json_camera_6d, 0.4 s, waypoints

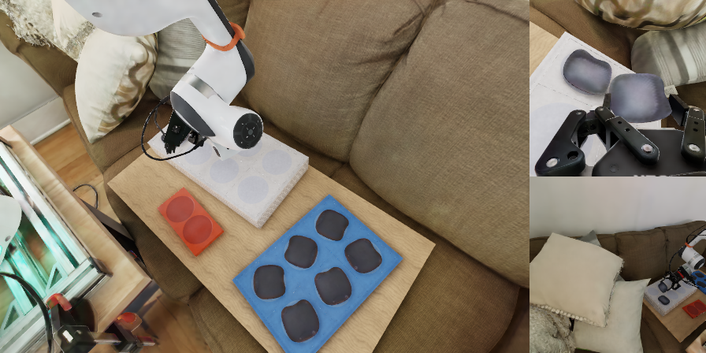R -202 -172 786, -51 -26 82, 34 -94 -8, 74. Camera 880, -11 -50 -86
{"arm": {"position": [-0.202, -0.172, 0.786], "rotation": [-0.792, -0.237, -0.563, 0.340, -0.937, -0.084], "gripper": 0.074}}

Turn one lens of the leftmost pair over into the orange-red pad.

{"arm": {"position": [-0.213, -0.139, 0.733], "rotation": [-0.852, 0.134, -0.506, 0.023, -0.956, -0.293], "gripper": 0.034}}
